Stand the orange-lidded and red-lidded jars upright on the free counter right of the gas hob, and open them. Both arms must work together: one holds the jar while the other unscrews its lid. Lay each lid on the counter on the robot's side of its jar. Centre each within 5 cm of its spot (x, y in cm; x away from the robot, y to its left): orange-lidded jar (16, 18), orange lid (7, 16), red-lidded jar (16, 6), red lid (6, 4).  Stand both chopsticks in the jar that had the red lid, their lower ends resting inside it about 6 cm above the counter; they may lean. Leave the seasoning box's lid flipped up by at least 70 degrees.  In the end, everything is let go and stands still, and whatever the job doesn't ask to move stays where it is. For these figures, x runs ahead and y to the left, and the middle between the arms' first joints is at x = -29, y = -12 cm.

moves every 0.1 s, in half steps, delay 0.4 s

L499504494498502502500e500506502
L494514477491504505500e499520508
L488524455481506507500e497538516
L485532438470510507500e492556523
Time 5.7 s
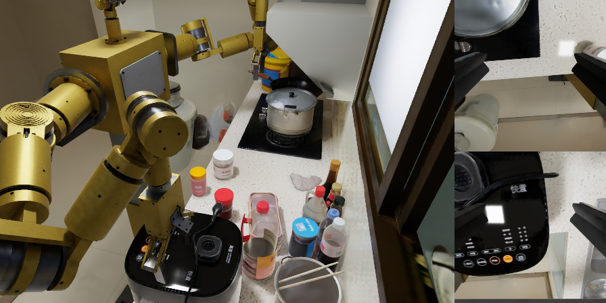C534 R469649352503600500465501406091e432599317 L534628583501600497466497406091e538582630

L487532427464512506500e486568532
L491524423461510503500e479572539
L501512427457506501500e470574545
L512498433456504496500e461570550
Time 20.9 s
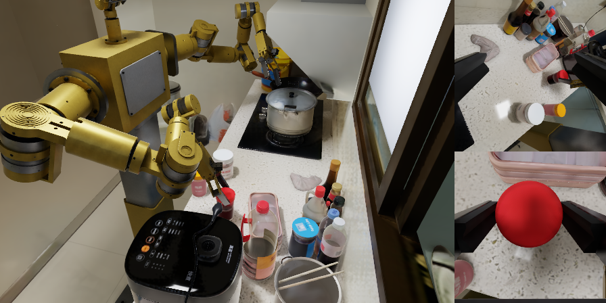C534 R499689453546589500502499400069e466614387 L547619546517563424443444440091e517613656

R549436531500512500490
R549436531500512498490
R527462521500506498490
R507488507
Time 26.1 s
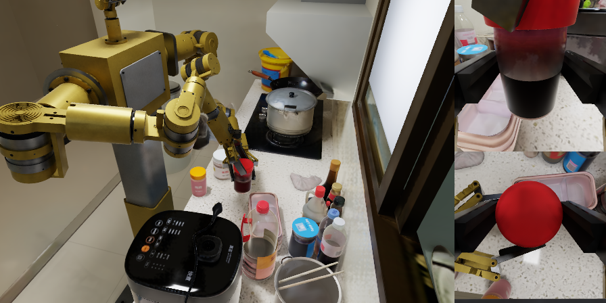C534 R514664461547588494487500401069e468597402 L512674457512518402401500488065e471670611

R502500498500464500490
R503500496500466500490
R503500496500466500490
R503500496500466500490
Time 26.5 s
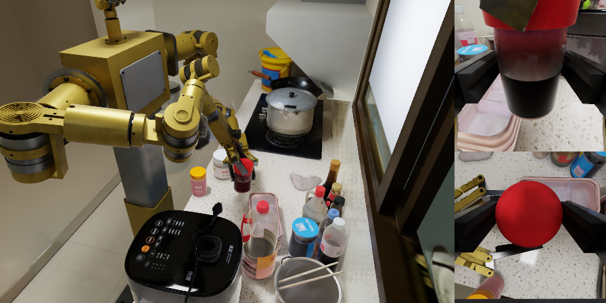C534 R514664462547588501503499400069e469598396 L512674457512518402401500488065e471670611

R503500496502466500490
R503500494502466500490
R503500494500466500490
R501502496500466500490
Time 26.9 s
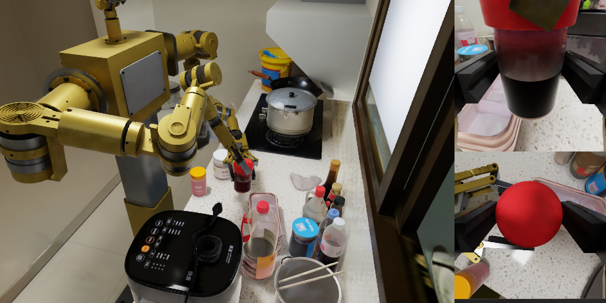C534 R514664463545588514531499405069e470599385 L512674457512518402401500488065e471670611

R501502496500466500490
R501500496500466500490
R501500496500468502490 Le509498506
R503502496500468502490 Le509498506
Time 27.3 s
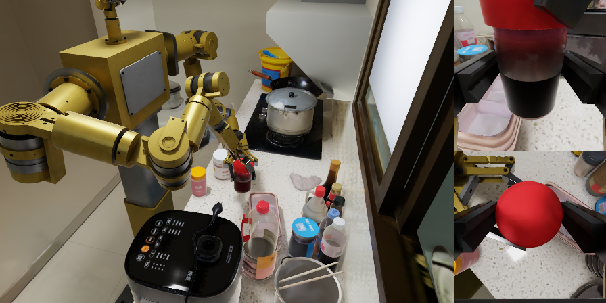C534 R514663463539588527558499418069e469600375 L512674457512518402401500488065e471670611

R500500500502466500490
R500500498502466500490
R501502496500466502490
R500502498500466502490
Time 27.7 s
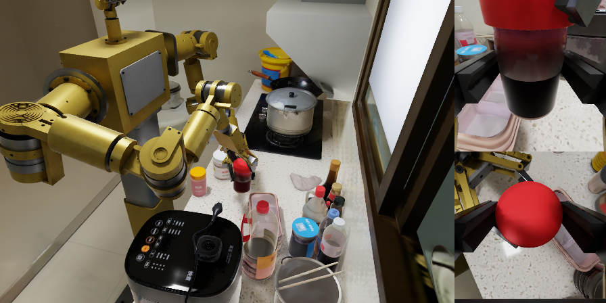C534 R513663464530588536578498438069e467601368 L512674457512518402401500488065e472670611

R500500500502468500490
R500500502502468500490
R500500500500466502490
R500492500500482502490
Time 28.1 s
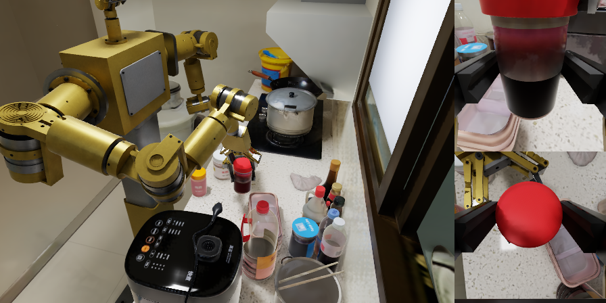C534 R513663464519588544593499463069e467602366 L512675457512518402401500488065e472670611

R502486502
R502488500
R500488500
R500488500
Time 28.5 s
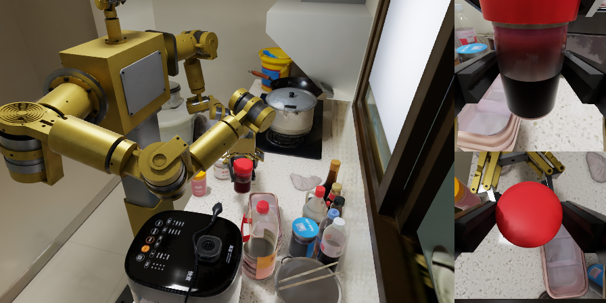C534 R512663464507588547599499487069e467602369 L512675457512518402401500488065e472670611

R502488500
R502488500
R500490500
R500490500
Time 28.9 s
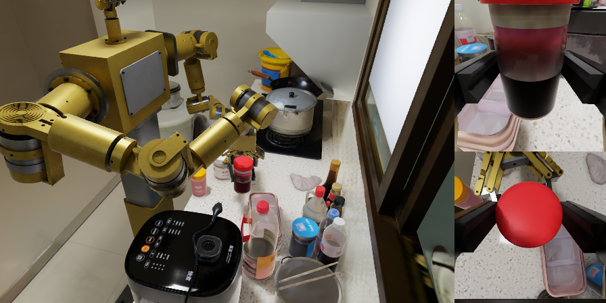C534 R512661464506588547599500488069e468600370 L512675457512518402401500488065e472670611

R500492500
R500492500
R500494500
R500484500 L500494500
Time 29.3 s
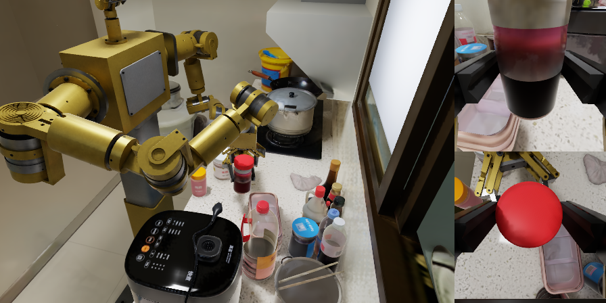C534 R513659464507588547599499487069e468599370 L512675457511518402401500488065e472670611

R500476500 L500486500
R502482500 L500490500
R502494500
hold
